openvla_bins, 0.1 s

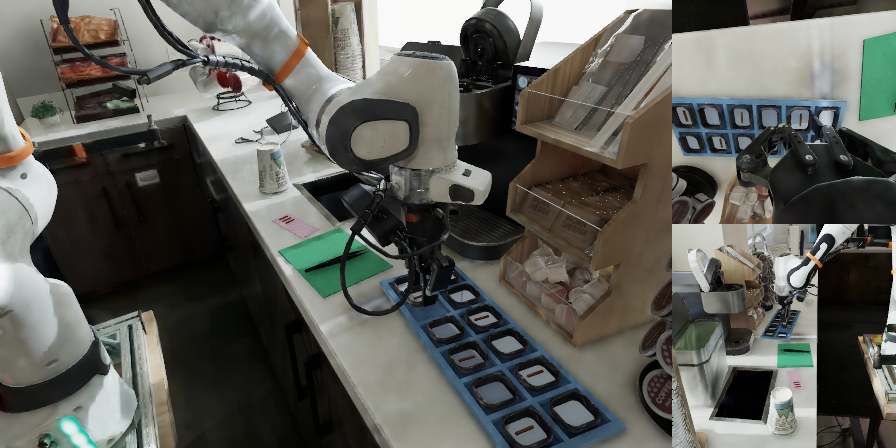R 133 104 662, 10 88 46, -31 -42 86, 41. Camera 468, -9 -87 -49

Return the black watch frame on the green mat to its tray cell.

128 129 128 128 128 128 4
